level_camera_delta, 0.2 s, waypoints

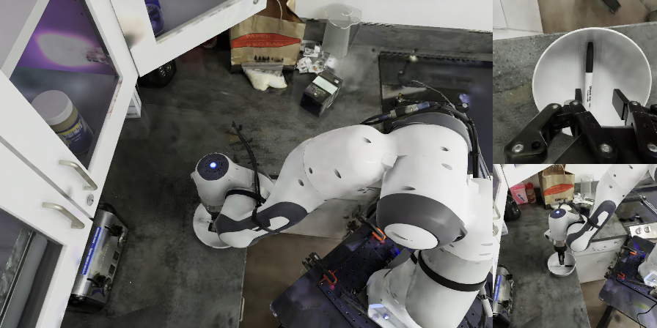R -72 1056 354, 0 100 0, -22 0 -98, 44. Camera 1152, 0 89 45, 100 0 0

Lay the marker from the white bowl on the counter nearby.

R499533504500500500494
